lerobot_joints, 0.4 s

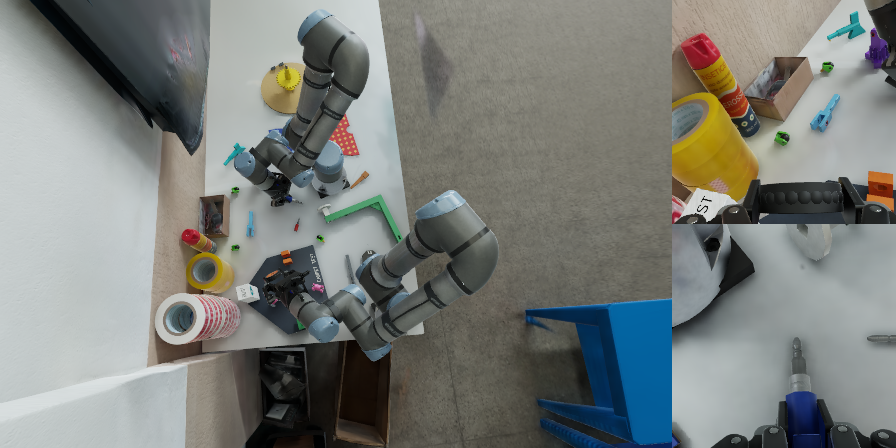R joints -69 -70 -153 -59 108 -125, 195 -284 34, -29 22 -93, 60 80 1, 23. L joints -79 -66 -149 -40 36 90, 348 17 212, 31 -76 -57, -94 -17 -28, 57. Camera 219 244 1429, -11 -24 -96, -91 42 0
{"right_j1.pos": -69.0, "right_j2.pos": -69.9, "right_j3.pos": -152.9, "right_j4.pos": -58.7, "right_j5.pos": 107.8, "right_j6.pos": -124.6, "right_grip.pos": 26, "left_j1.pos": -79.2, "left_j2.pos": -65.9, "left_j3.pos": -148.9, "left_j4.pos": -39.6, "left_j5.pos": 36.4, "left_j6.pos": 90.5, "left_grip.pos": 65}

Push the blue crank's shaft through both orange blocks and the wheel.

{"right_j1.pos": -68.5, "right_j2.pos": -64.7, "right_j3.pos": -149.3, "right_j4.pos": -67.1, "right_j5.pos": 107.8, "right_j6.pos": -123.1, "right_grip.pos": 1, "left_j1.pos": -79.2, "left_j2.pos": -65.9, "left_j3.pos": -148.9, "left_j4.pos": -39.6, "left_j5.pos": 36.4, "left_j6.pos": 90.5, "left_grip.pos": 19}
